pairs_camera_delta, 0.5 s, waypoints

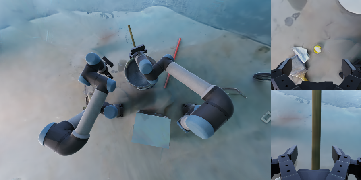R 4 -317 797, -21 -65 73, 94 -35 -4, 60. L -237 -133 870, 5 18 98, 73 66 -16, 85. Camera 1118, -9 -14 -99

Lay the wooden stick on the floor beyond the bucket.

R: position x=-2 y=-10 z=+10 rotation rx=+0.0 ry=-0.2 rz=+0.0 grip=-55 | L: position x=+0 y=+0 z=+0
